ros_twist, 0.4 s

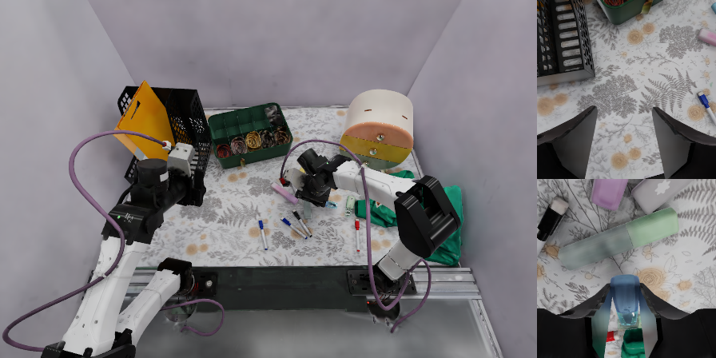R 265 -129 47, 18 16 -97, 94 -33 12, 27. L 229 250 222, 78 -21 -58, -26 -96 0, 58. Camera -129 24 849, 52 2 -86, 0 -100 -2

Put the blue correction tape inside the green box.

right_twist: {linear: {x: 0.178, y: 0.099, z: 0.123}, angular: {x: 0.32, y: -0.47, z: -0.37}}
right_gripper: {position: 0.000}
left_twist: {linear: {x: 0.000, y: 0.000, z: 0.000}, angular: {x: 0.00, y: 0.00, z: 0.00}}
left_gripper: {position: 0.057}
